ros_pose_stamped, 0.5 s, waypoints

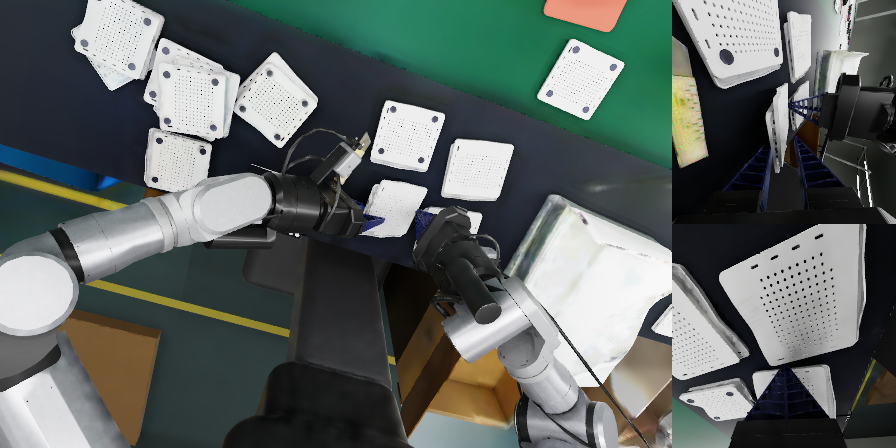R 249 -82 13, 2 14 -99, -99 14 0, 0. L 236 6 49, -4 -84 -54, -2 -54 84, 32. Camera 544 185 767, -43 -15 -89, 32 -95 0
right_pose: {position: {x: 0.2490, y: -0.0818, z: 0.0129}, orientation: {x: -0.655, y: 0.752, z: 0.045, w: 0.052}}
right_gripper: {position: 0.0000}
left_pose: {position: {x: 0.2359, y: 0.0055, z: 0.0489}, orientation: {x: 0.877, y: -0.017, z: -0.014, w: 0.479}}
left_gripper: {position: 0.0318}

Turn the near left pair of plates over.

right_pose: {position: {x: 0.2485, y: -0.0818, z: 0.0128}, orientation: {x: -0.658, y: 0.749, z: 0.049, w: 0.055}}
left_pose: {position: {x: 0.2353, y: 0.0074, z: 0.0289}, orientation: {x: 0.940, y: -0.029, z: -0.016, w: 0.339}}
left_gripper: {position: 0.0478}
